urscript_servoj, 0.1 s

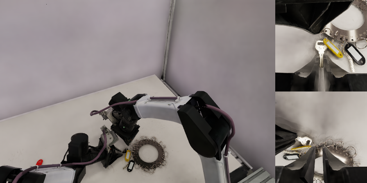R joints 22 112 81 -41 -4 -10, 369 -153 50, 26 17 -95, 53 -85 -1, 15. L joints -38 129 67 39 43 14, 347 -105 28, 9 -94 -33, -99 -10 2, 6. Camera -33 0 714, 67 -33 -66, -44 -90 0
servoj([0.3846, 1.9590, 1.4082, -0.7242, -0.0615, -0.1775]) # right
rq_move(211) # right
servoj([-0.6696, 2.2445, 1.1692, 0.6837, 0.7504, 0.2479]) # left
rq_move(237) # left

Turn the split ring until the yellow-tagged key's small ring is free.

servoj([0.4162, 2.1574, 1.6500, -1.0811, -0.0019, -0.1744]) # right
rq_move(209) # right
rq_move(255) # left
